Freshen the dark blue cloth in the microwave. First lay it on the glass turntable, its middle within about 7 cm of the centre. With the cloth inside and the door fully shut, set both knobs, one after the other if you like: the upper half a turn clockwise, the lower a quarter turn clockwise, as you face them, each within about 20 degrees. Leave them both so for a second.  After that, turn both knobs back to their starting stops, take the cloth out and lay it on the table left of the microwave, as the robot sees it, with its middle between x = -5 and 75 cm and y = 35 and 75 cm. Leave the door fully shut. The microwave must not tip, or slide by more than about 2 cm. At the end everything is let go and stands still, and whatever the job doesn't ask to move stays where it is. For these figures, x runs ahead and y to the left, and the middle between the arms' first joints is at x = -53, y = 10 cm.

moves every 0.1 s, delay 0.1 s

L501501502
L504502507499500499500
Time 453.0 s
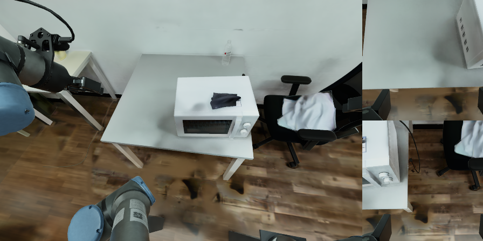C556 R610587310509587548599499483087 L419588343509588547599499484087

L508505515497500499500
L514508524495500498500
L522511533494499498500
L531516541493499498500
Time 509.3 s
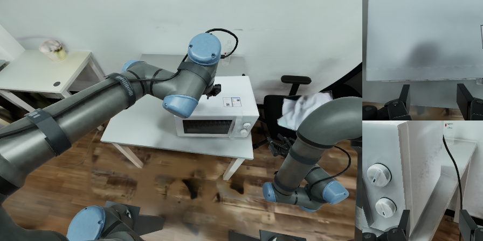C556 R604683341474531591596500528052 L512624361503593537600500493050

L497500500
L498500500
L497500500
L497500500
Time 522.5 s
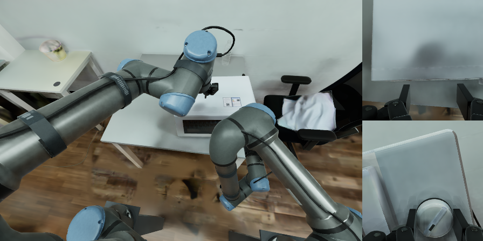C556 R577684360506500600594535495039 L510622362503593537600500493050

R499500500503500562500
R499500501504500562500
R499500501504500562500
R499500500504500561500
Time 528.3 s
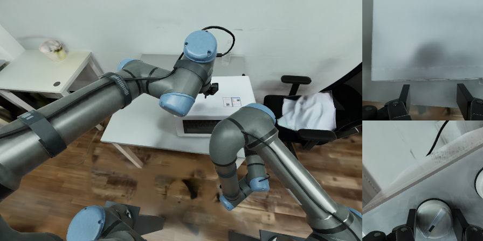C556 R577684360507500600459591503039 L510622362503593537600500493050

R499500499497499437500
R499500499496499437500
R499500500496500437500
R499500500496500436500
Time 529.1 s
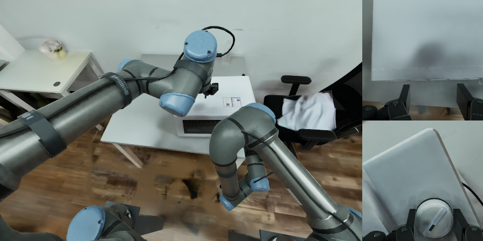C556 R577684360506500600593536494039 L510622362503593537600500493050

R499500500498500460512
R499500500499500484512
R499500500500499500512
hold
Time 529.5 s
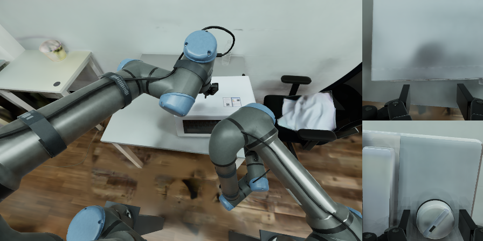C556 R577684360506499600599492494051 L510622362503593537600500493050

hold
hold
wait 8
R500506500500500501500
R501512500
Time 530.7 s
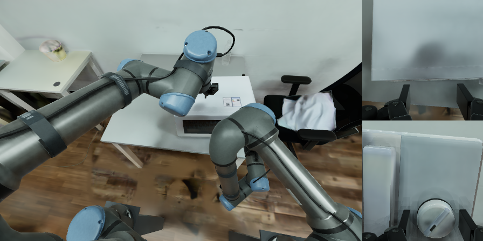C556 R577684360506500600600492495051 L510622362503593537600500493050

R501516500500500502500
R501516499500500502500
R500515499500500503500
R500513500
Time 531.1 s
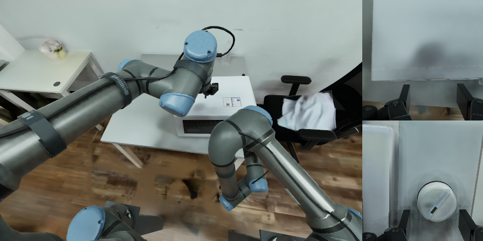C556 R577690360505500600600494495051 L510622362503593537600500493050

R500511500
R501510500501501501500
R501510500
R500509500500500502500
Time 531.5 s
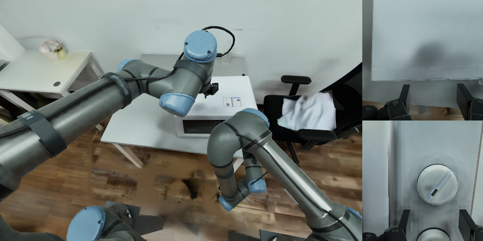C556 R577694360506500600600496494051 L510622362503593537600500493050

R500508500
R500507500
R501507500
R501506500501500501500
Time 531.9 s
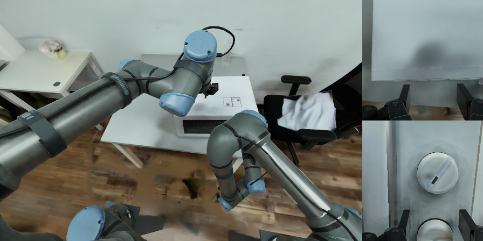C556 R577697360505500600600497495051 L510622362503593537600500493050

R501506500
R501505500
R501504500
R501504500
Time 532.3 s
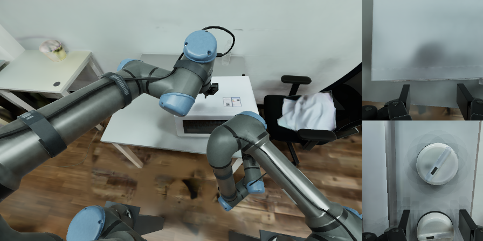C556 R577699360505500600600498495051 L510622362503593537600500493050

R500504500500501501500
R500503500
R500503500
R501503500
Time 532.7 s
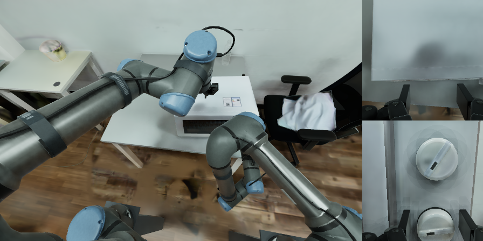C556 R577700360506500600600499494051 L510622362503593537600500493050

R501504500
R501503500
R500503500
R500503500500500501500
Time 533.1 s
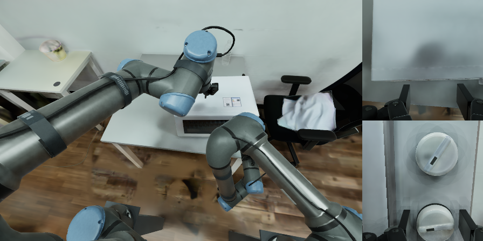C556 R577701360506500600600499494051 L510622362503593537600500493050

R500503500
R500503500
R500503500
R500502500
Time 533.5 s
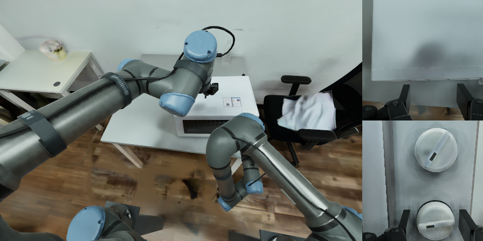C556 R577702360506500600600500494051 L510622362503593537600500493050

hold
hold
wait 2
R500500500500500500487
R500500500500500500487
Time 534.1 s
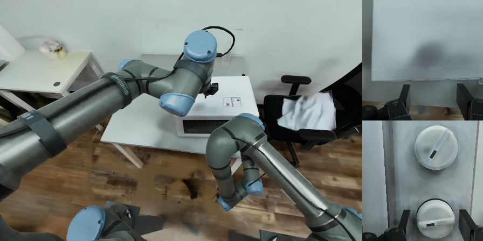C556 R577702360506500600600500494051 L510622362503593537600500493050

R500500500500500500488
hold
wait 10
R500500500499499481500
R500500500498499462500
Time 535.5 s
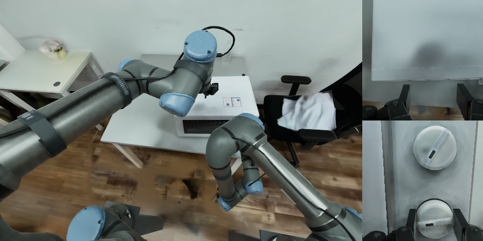C556 R577702360506500600600497494039 L510622362503593537600500493050

R499500500497500447500
R500500500497500448500
R500500500497500447500
R500500500497500448500
